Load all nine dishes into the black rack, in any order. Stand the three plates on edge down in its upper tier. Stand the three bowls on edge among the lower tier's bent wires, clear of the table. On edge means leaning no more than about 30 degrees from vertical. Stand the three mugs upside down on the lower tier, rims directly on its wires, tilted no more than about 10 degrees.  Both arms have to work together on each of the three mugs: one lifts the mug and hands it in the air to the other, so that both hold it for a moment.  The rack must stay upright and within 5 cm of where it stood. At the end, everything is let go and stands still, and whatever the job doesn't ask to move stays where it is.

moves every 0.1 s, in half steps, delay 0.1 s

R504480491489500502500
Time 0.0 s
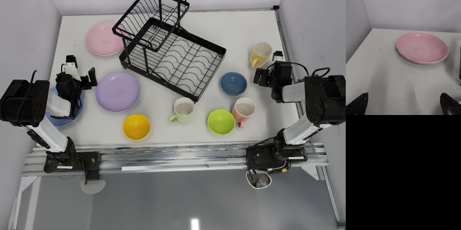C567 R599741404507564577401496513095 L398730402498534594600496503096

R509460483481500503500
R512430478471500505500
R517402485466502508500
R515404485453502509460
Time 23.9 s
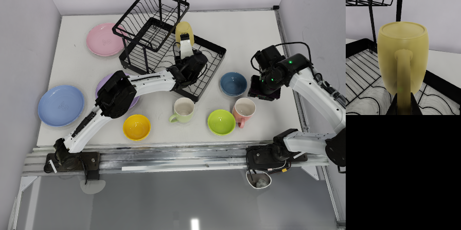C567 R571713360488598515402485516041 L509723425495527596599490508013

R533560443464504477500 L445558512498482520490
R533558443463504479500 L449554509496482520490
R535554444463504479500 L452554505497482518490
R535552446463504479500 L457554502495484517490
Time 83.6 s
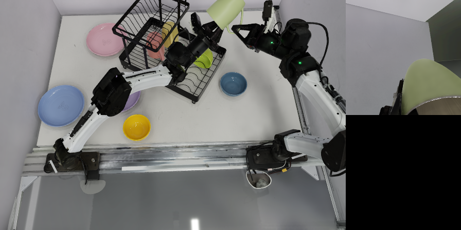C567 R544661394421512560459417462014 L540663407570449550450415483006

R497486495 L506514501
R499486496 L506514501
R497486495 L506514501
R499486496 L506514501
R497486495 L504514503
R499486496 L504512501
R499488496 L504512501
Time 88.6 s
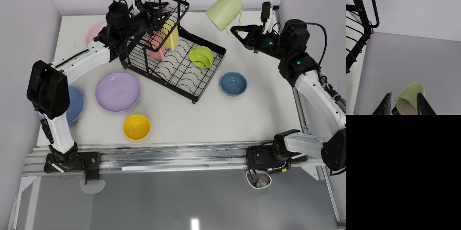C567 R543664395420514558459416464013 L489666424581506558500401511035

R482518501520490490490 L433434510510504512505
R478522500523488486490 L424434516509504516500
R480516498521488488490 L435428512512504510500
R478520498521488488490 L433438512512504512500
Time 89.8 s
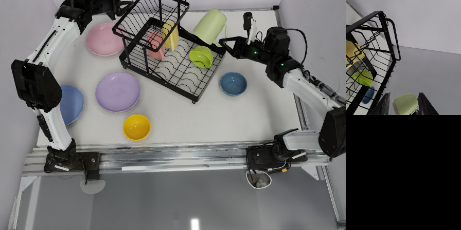C567 R536681397417522551450432447013 L457666437575532558523405522039

R474526495525482486490 L437504510501504516500
R471532494527480485490 L428506515501504518500
R473524493523482488490 L439500513503504515500
R473528493523482488490 L439508509503504517500
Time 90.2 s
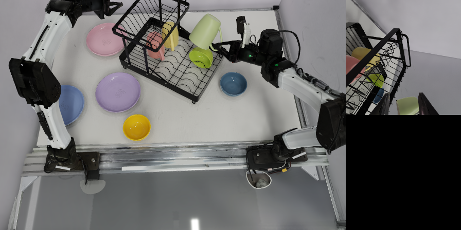C567 R533688397416525548448439440013 L447671440571541557531409528039

R475528493523482488490 L442514503503506517500
R471532494525482486490 L435520502503506519500
R475526493520484490490 L442508503503504515500
R473528493520484490490 L442514503503504515500
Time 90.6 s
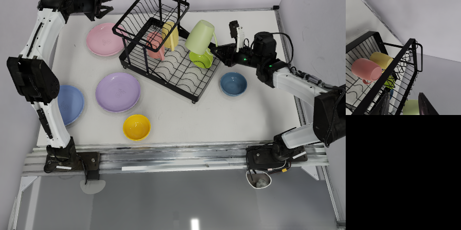C567 R530694397415528545448446434013 L437678440567550555538414533039

R474528495523484488490 L445520500503504517500
R472534499525482486490 L437528498503504519500
R476528497520484490490 L447520502505504517500
R476530497520484490490 L442526503503502517500
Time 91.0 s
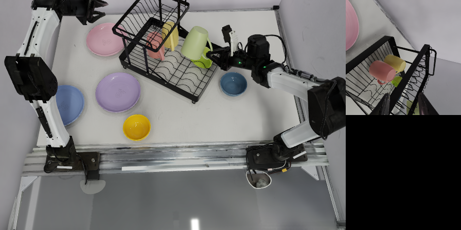C567 R527700398414530541449454427013 L429685439563558552544418537039

R474530497523484488490 L442534503503502519500
R468532498525482486490 L435542502500502522500
R472526497520486490490 L442532503503500519500
R471528501520486490490 L440540503500500520500
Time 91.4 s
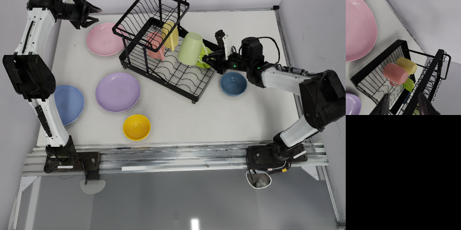C567 R524707397414534538451462422013 L421692439559565549550424540039

R471524505524486490490 L439544500500502522500
R466526508527484489490 L433556499495502524500
R471518505522486492490 L441550501496500520500
R464512509524486492490 L439554500496500520500
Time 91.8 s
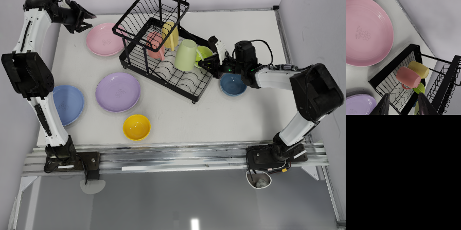C567 R521716397414538535453470417013 L413700438553572546557430544039

R457502514527486495490 L441550499496502522500
R447502520529484495490 L433558497495502524500
R454494518525486497490 L443550499496502520500
R455492520525488499490 L441556501494502519500
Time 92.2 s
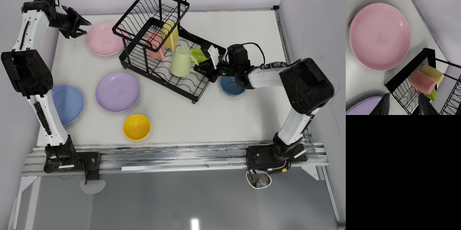C567 R516722397415541533456478413013 L405709437547578542562437547039

R455488520527488499490 L443558499494502519500
R447492522529488499490 L437568500494502521500
R453490520522488500490 L447552502497502518500
R456492516522488500490 L451558503497502518500
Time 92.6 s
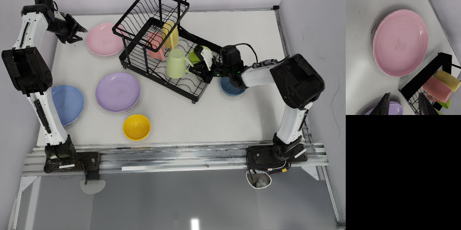C567 R511726399415542532459486410013 L398718436541583538567445550039

R460488517520490502490 L456558506497502518500
R460486519522490502490 L460562509497502518500
R460484517520490504490 L461560511497502516500
R467478512515492505490 L467538512502500513500
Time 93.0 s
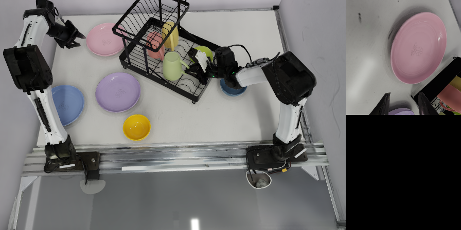C567 R507730400415542531462492408013 L394728436536588532570452553039

R471476513513492505490 L476526518504500509500
R471476513513492505490 L484518521509500508500
R471476513513492507490 L487518524509502508500
R471480511513494507490 L489520524509502506500
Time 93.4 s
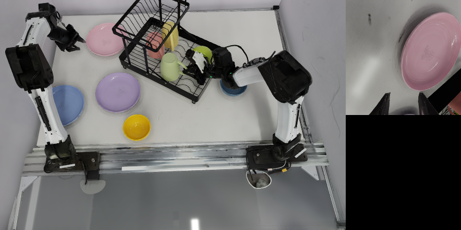C567 R506731401415542531464495407013 L392732436534589531571455554039

R474480509511494506490 L492518521507502505500
R474478509511494506490 L494516521509502506500
R474476509511494506490 L496512522509502506500
R475474512511494506490 L496512522509502506500
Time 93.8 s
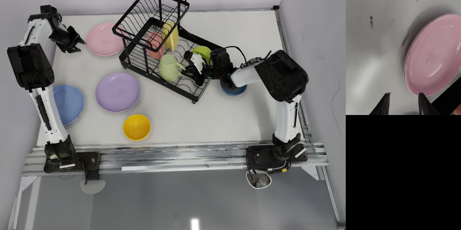C567 R504733401415542531465496407013 L392736437533590530572456554039

R476474510511494506490 L498510520507502503500
R478472510509494506490 L499506518507502503500
R480470508509494506490 L499500516507502503500
R482468509507494505490 L499494518509502504500
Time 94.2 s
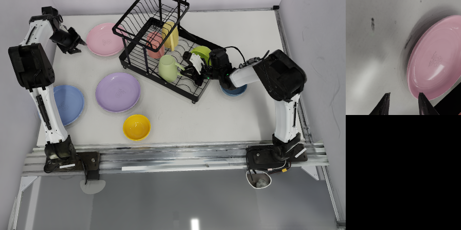C567 R504733401414542531465498406013 L391738437532590530572456554039

R482470509507496505490 L499494518509502504500
R482470507507496507490 L499494518509502504500
R485476505505496505490 L499494514507502503500
R490484500 L500496510506502503500
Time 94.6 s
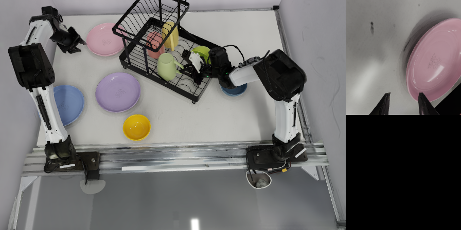C567 R502731402414539531466500406013 L391737439531589532572456553039

R494492499 L499496506
R498496498
R499498496
R499498496
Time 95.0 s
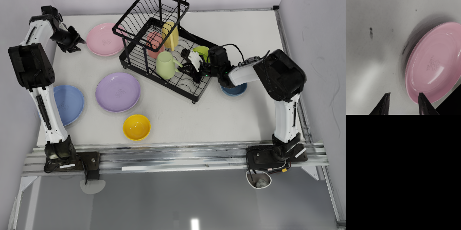C567 R501730402413539531466500406013 L390737439531589533573456552039

hold
hold
hold
hold
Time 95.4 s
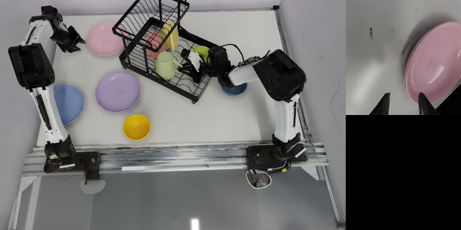C567 R501730402413538530467500406013 L390737439531589533573456552039

hold
R504502503502506500490 L508506502
R507502505504512501490 L511512504
R511504508506518499490 L515520507500500498500
R514506511508522500490 L519526510
R499512514504520499490 L517534509
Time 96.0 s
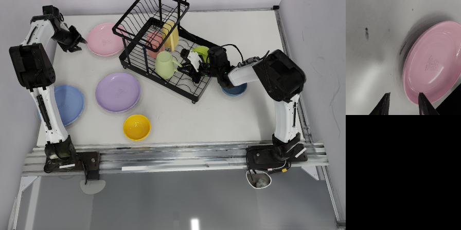C567 R500729403413537533465503406013 L392738440531589534574455550039

R484516519502518498490 L515540507
R467516524500514500490 L511540506
R454516530500512500490 L509538506
R451514533500512500490 L509534506496496497500
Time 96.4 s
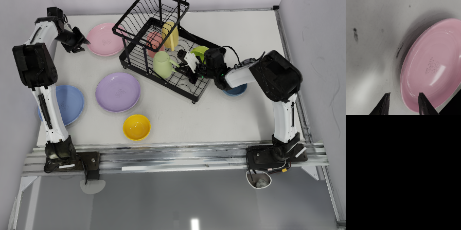C567 R496730404415537537462505408013 L394742442531589534574455549039

R449512531498510500490 L509534504496496497500
R450516525496510499490 L509530504496496497500
R451520523494508499490 L507526505498494498500
R454528518494508497490 L505522505498494498500
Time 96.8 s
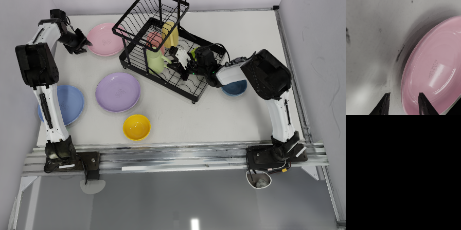C567 R488730409415535539460506408013 L395745443532589533575455549039

R455532514493506497490 L505522505498494498500
R466536508493506497490 L506524501496496497500
R477538504493506497490 L506526501496496497500
R491540502494506497490 L504522501496496497485
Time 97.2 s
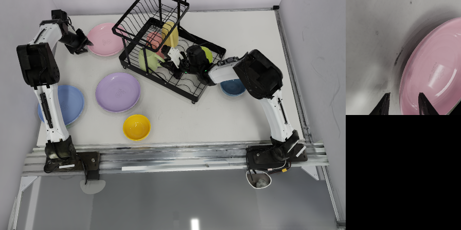C567 R481732411415536539460506408013 L396747443532589534574455549039

R499536504494506497490 L504518501496494497485
R501526504496506499490 L504514501496494497480
R501516504498506500490 L504510501498494498490
R499508504 L502510500498496498493
